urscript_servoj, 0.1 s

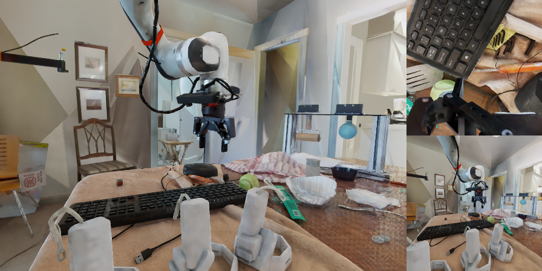R joints 17 28 -10 -102 5 131 -2, 656 102 138, 4 1 -100, -13 99 0, 88. Camera 186 -389 246, 65 75 -9, 76 -65 2
servoj([0.3031, 0.4803, -0.1689, -1.7852, 0.0884, 2.2856, -0.0319])
rq_move(0)

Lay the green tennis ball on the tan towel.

servoj([0.2471, 0.5939, -0.1619, -1.6243, 0.1042, 2.2370, -0.1216])
rq_move(1)
